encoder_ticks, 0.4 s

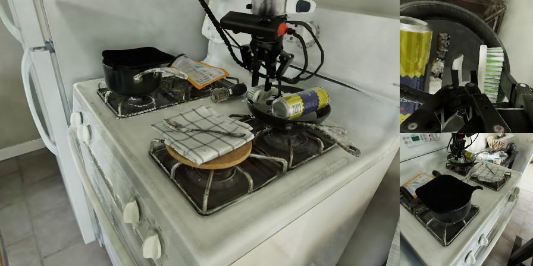R joints 13 36 -16 -73 9 113 -10, 750 17 107, 8 -1 -100, -11 99 -2, 36. Camera 228 -377 351, 54 65 -53, 79 -62 4
2196,2455,1864,1213,2150,3337,1930,36

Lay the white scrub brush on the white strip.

2192,2462,1870,1201,2164,3375,1929,36
